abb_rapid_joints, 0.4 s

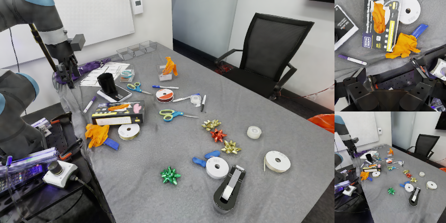R joints -213 -122 132 -99 -90 -9, 289 -30 268, -2 0 -100, -41 -91 0, 85. Camera 271 -718 617, 39 62 -68, 82 -57 -5
MoveAbsJ [-213.2,-121.7,131.8,-99.1,-90.2,-9.1], vmax, fine, tool0;
g_MoveTo 85.0;

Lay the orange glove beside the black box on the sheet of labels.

MoveAbsJ [-230.5,-123.3,153.1,-119.5,-90.4,-49.1], vmax, fine, tool0;
